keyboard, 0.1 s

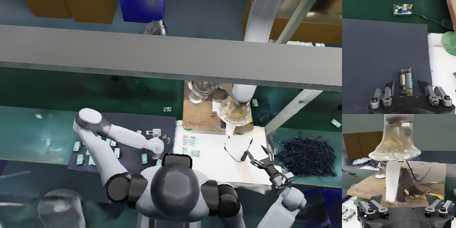R 482 1053 343, -32 25 91, 95 4 32, 90. L -28 1247 469, 15 86 49, 99 -14 -5, 49. Camera 1270, 1 89 46, 100 -2 0

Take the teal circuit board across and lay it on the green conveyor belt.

L> f1 x3
